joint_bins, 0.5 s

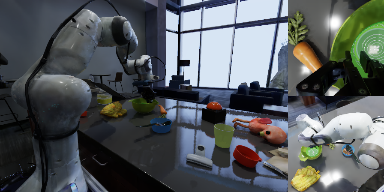R joints 15 35 5 -86 -10 119 24, 664 197 76, -2 -12 -99, 1 99 -12, 19. Camera -110 -447 345, 73 65 -21, 67 -75 -2

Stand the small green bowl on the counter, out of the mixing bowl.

128 132 127 126 128 133 128 56
